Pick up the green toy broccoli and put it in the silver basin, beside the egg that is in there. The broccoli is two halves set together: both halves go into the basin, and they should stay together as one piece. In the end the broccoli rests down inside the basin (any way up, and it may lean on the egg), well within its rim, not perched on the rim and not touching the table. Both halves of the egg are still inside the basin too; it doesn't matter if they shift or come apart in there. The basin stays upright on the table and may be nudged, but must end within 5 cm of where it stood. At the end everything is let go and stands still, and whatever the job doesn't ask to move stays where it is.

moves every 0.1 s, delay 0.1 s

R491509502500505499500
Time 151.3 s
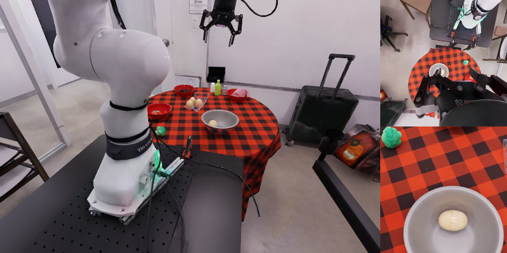C533 R526531427486597480402489516082e465440345

R482518504500509498500
R472528507501514497500
R465533509502517497500
R462533509503518497500
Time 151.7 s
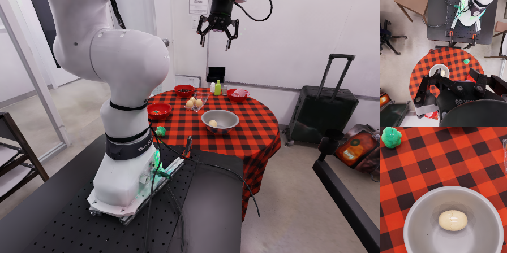C533 R522537428486597480403491524082e465440346

R461532508503519497500
R461531507504519497500
R462529506504519497500
R462530505504519497500
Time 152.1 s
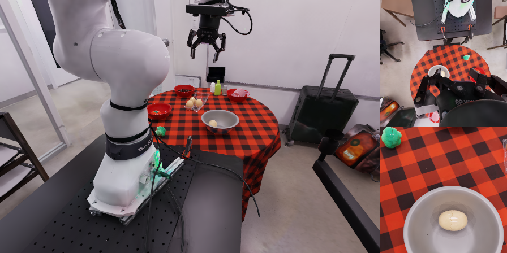C533 R513548431486597482409494540082e464440346

R461530505504520497500
R462530505504519497500
R462531505503519497500
R463531505503520497500
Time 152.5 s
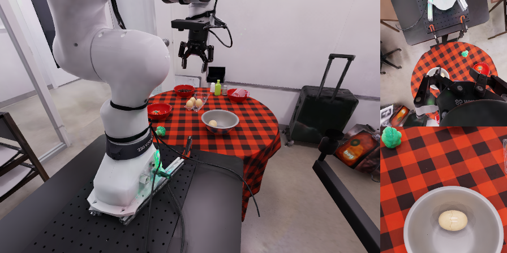C533 R503558434487598486417497556082e462440345

R464531506503520497500
R465532506503520497500
R466534507503520497500
R467535507502519497500
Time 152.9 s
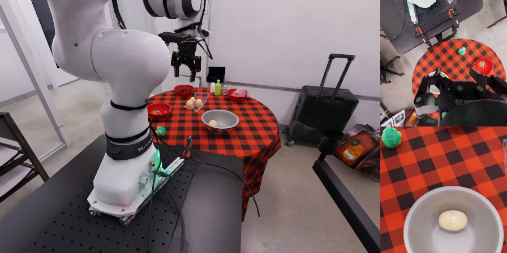C533 R493567435489599491428498570082e461440347

R467537507502519498500
R467538507502520498500
R469538507501519498500
R470539507501519498500
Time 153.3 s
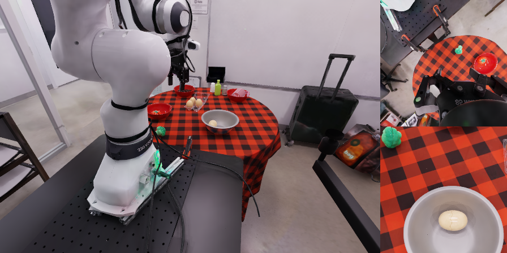C533 R484578437491599494442499582082e461440352

R470540508501520498500
R471540507501519498500
R471541507501519498500
R471542507501520498500
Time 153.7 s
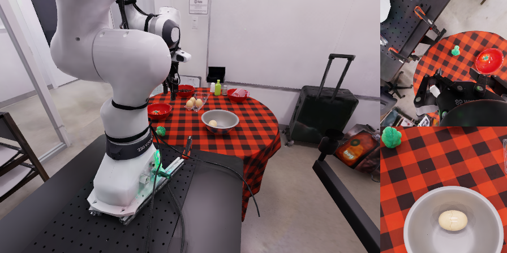C533 R477589439493600497457500591082e462441362

R473542506501519498500
R475544506501519497500
R477546505501519497500
R479545505501518497500
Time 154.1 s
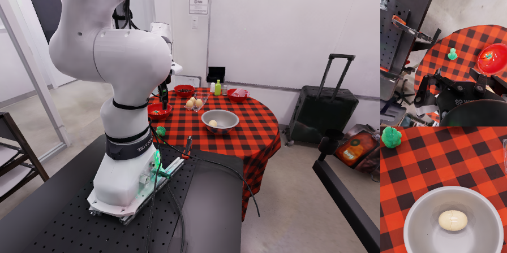C533 R469601441496600499475500597082e463444374

R484543505500516497500
R489538505500514497500
R493532507500511498500
R496526508500509498500
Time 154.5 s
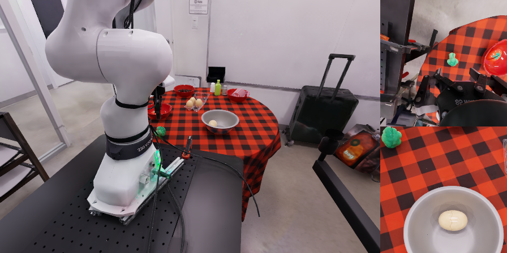C533 R463613440498600500491500600082e463450387

R498519508500506499500
R500515507501504499500
R500513506501503499500
R500512505
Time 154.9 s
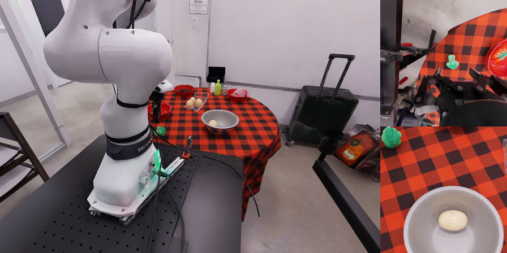C533 R462618441499600500496500600082e461454394

R499512504
R499512504
R500512504
R500509504
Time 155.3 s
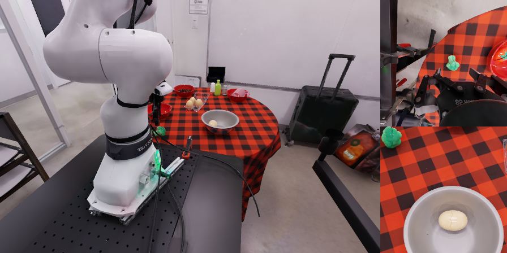C533 R462621441499600500497500600082e461456397

R500506505
R500503505
R500502504
R500501504
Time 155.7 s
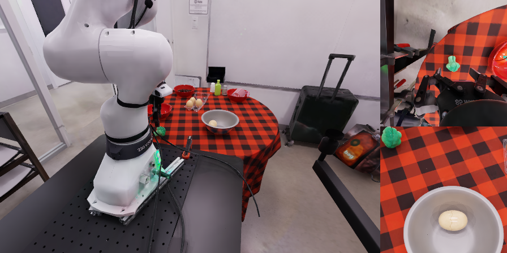C533 R462623442499600500497500600082e461457399

R501501503
R500501503
R500501502
hold
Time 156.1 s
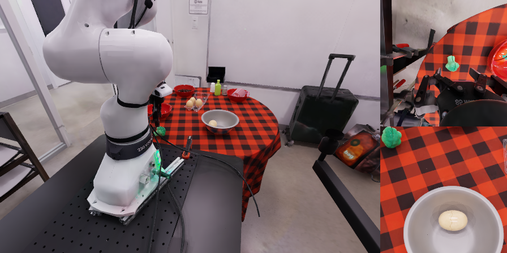C533 R462623442500600501498499600082e460458399

hold
hold
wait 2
R502510500
R503518500
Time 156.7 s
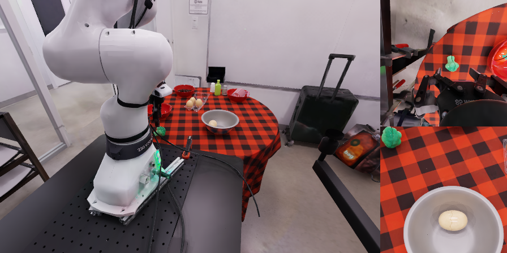C533 R462623443500600501498499600082e460458400

R504522500
R503524500
R503522501
R502519501
